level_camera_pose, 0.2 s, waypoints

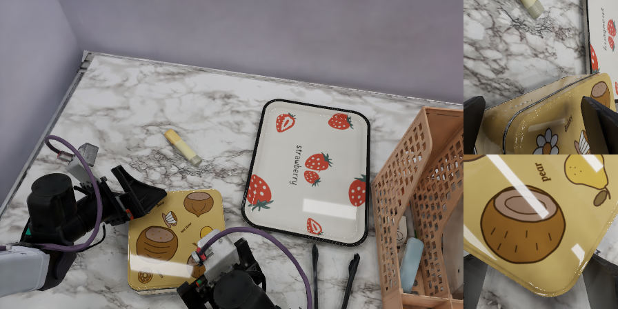R -36 714 184, -52 52 68, 78 -2 62, 85. L -174 683 337, 55 37 75, 69 -70 -16, 85. Camera 752, 0 84 54, 100 0 0
R491679296448552568578498562085 L456671334555537575569430484085

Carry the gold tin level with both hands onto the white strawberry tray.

R486661299443543570578501563084 L463662331564538567564425483084
